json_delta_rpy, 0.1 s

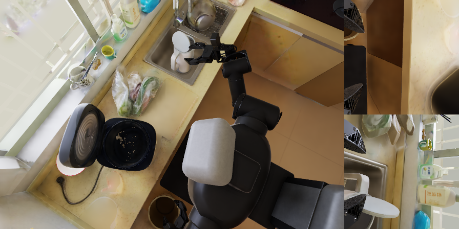R 407 -503 180, 89 14 -43, 16 -99 1, 78. L 69 284 19, 60 -14 -79, -7 -99 13, 92. Camera 176 61 1050, 13 -22 -97, -86 -50 0

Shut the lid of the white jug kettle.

{"right": {"position": {"x": 2.2, "y": -1.2, "z": 1.6}, "rotation": {"roll": 0.3, "pitch": -0.4, "yaw": -0.3}, "grip": 0.80}}
